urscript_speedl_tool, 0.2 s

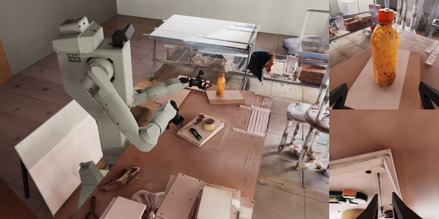R 108 1232 1603, 32 92 23, -56 -1 83, 17. L 349 1146 2057, 92 21 33, 34 0 -94, 89. Camera 1307, 0 56 83, 100 0 0

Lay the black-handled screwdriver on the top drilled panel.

speedl(in_tool([-0.074, -0.028, -0.072, 0.08, 0.30, 0.41]), a=5) # right
rq_move(204) # right
speedl(in_tool([0.000, 0.000, 0.000, 0.00, 0.00, 0.00]), a=5) # left
rq_move(0) # left
